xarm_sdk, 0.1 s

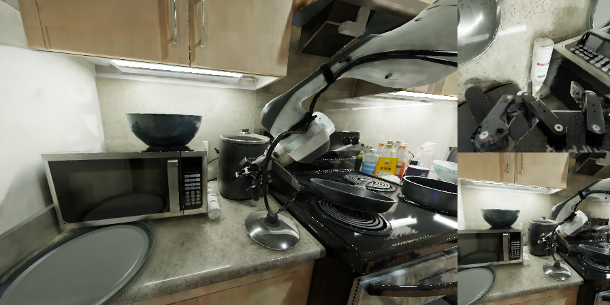R 708 154 102, 54 46 -71, 9 80 59, 63. Camera 264 424 335, 88 -43 -21, -43 -90 3
arm.set_servo_cartesian([708.3, 154.2, 101.9, 140.0, 22.8, 155.4])
arm.set_gripper_position(605)

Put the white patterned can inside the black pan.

arm.set_servo_cartesian([717.7, 161.8, 81.9, 136.9, 21.8, 152.3])
arm.set_gripper_position(556)
